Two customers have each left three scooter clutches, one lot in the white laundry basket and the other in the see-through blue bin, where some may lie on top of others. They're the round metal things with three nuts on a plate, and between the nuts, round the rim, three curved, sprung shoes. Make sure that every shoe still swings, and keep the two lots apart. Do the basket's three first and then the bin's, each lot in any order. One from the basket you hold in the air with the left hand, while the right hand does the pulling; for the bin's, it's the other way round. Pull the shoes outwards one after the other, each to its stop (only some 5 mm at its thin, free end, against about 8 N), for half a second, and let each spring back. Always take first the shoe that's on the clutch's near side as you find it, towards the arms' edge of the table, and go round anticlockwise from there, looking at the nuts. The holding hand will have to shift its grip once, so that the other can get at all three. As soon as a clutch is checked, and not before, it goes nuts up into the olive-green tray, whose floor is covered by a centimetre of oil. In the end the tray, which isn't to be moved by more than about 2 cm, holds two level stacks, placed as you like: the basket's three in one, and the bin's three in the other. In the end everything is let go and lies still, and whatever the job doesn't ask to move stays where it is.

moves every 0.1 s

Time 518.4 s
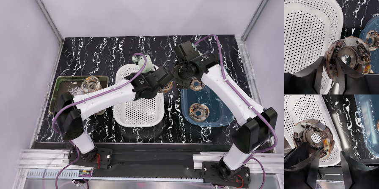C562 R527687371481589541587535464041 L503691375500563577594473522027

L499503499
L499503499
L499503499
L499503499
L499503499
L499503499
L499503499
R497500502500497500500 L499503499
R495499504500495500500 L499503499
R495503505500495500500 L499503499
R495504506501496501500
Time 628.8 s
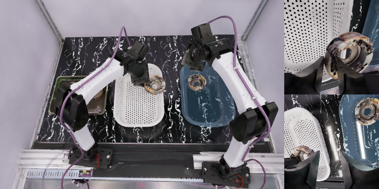C562 R542681390485584552593530478041 L495698378528590532595469504025

R542542499483494485500 L482477502506496493490
R547543505483494485500 L474481501506495494490
R540544502483495486500 L480482502505496495490
R540548501483495487500 L479481501506497495490
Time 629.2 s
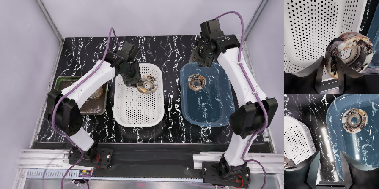C562 R552684396490586551595524478041 L486697378525590534595469511025

R537551499483494487500 L478481501506498495490
R541554503484494487500 L470484499505498495490
R534551501484495489500 L476484500505499495490
R536553504485495489500 L475484499505499495490
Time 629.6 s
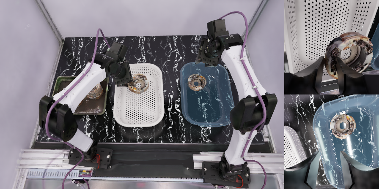C562 R561689399494587548596518479041 L475697379522590537594470516025

R534554504486495489500 L474486496504500495490
R538557507486494489500 L468488494503500495490
R530552502486495490500 L477487495503500495490
R527556498485496490500 L475487496504500496490
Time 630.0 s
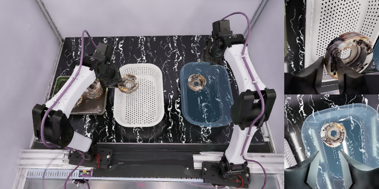C562 R569695405498588548597514480041 L464696378520590539593470520025

R521556494486495490500 L475489494503501496490
R521559494486496489500 L468491493502501496490
R519559490484496490500 L475491494502501496490
R516558487484497491500 L474491494502501496490
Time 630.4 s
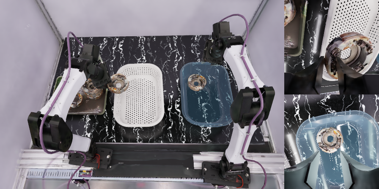C562 R570699408499587549598511482041 L452696377517590541593471525025

R515556485484498492500 L476492493502502496490
R515556483484498492500 L470492492501502495490
R514551483485499493500 L477492493502501496490
R514547482485499493500 L476493493502502496490
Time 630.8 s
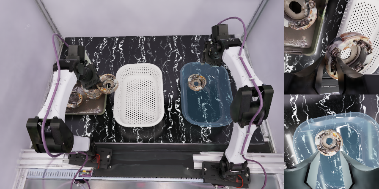C562 R570703408499587550598511483041 L439695377514590542591472530025

R514545481485499493500 L477494492502503495490
R514543481484499493500 L472494491501502495490
R514542480484499493500 L479494492501502495490
R514541480484499493500 L479496492501503496490
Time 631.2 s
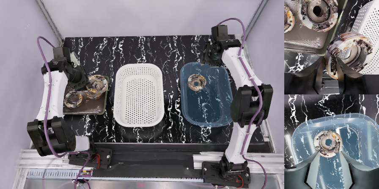C562 R571705409500587549598509483041 L427696375510590542590474534025

R513539480484499494500 L480497492501503495490
R509530481487499495500 L474498492501503494490
R504516485491499497500 L481498494501502494490
R501503491496499499500 L481503496501503494490
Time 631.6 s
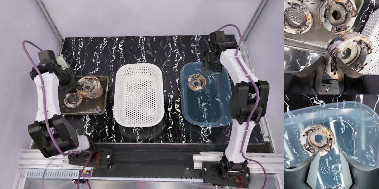C562 R574715404505593537599502483041 L416696373507590543589475538025

R499496497 L483508498501503493490
R498495500 L477513498500503492490
R498495502 L483512499500502493490
R498495502 L483515501501502494490
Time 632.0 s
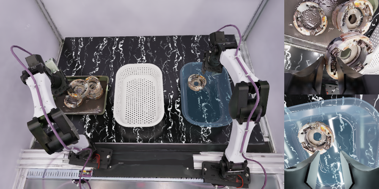C562 R574715403505593536599501483041 L405699371505590542588476541025

R498495503 L485517502502502494490
R498495503 L483518502502501493490
R498495503 L485517501502501493490
R498495503 L490515503502501494490
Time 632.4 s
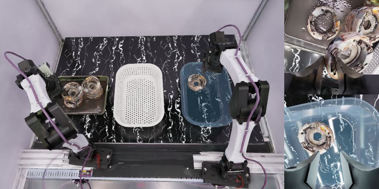C562 R574715403505593536599501483041 L396704370503591542586477544025

R499495503 L497512504503502493490
R499495503 L500511504503501493490
R499495503 L501510503502501492490
R498495503 L503509503502501492490
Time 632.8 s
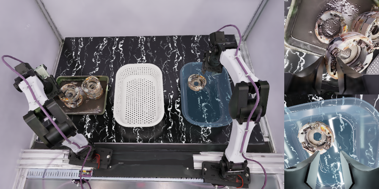C562 R574715403505593536599501483041 L392707370501590543586477546025

R499495503 L505508503502501492490
R499495502 L507506503502502492490
R499497502 L507505503502501492490
R500498501 L507505503502501492490
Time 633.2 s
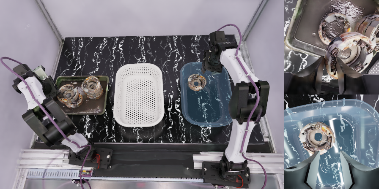C562 R574714404504593537599502484041 L389709370500590543585478548025

R500498501 L506505502502500492490
R500498501 L508504502502501492490
R500498501 L510503502501502492490
R500498501 L513503503501503491490
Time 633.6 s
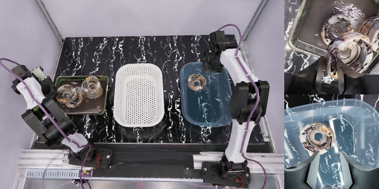C562 R574714404504593537599502484041 L388709370499590543584478549025

R500498501 L513503503501503491490
L513502503501503492490
R500498501 L513501503502502492490
R500498501 L513500503502502492490
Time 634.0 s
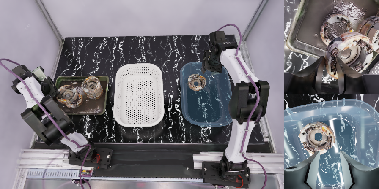C562 R574714404504593537599502484041 L388710370501590543584476548025

L512499502502502493490
L510499501501502495490
L507500500500501496490
L504500499
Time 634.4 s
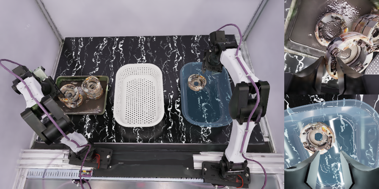C562 R574714404504593537599502484041 L391710371506589544584471547025

L502500499
hold
hold
hold
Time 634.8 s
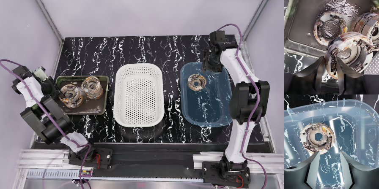C562 R574714404504593537599502484041 L391710371507590544583471547025

hold
L496502504
L493505508
L489517514
L486523518
L485520519503500503490
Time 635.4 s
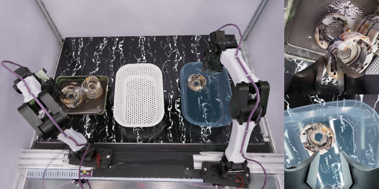C562 R574714404504593537599502484041 L389716372509591541583470547025

L488519515504500503490
L492518510503500503490
L496519506502500502490
L498519503
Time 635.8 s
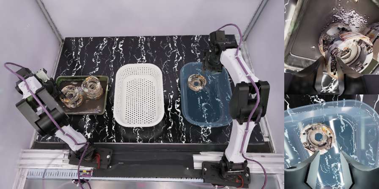C562 R574714404504593537599502484041 L387721375508590543583470547025

L498517502
L498511503
L498510503
L498510503
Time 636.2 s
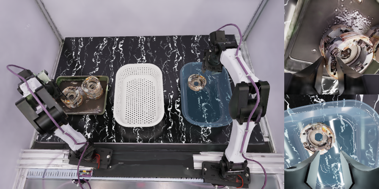C562 R574714404504593537599502484041 L387724375507590543583471547025

L499512501
L500513500
L500510500
L499507501
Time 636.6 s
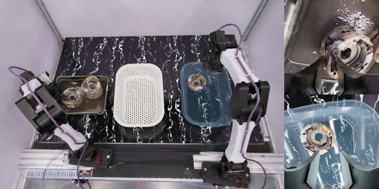C562 R574714404504593537599502483041 L387726375507590543583470547025

L499504502
L499504501
L500504501
L500504500
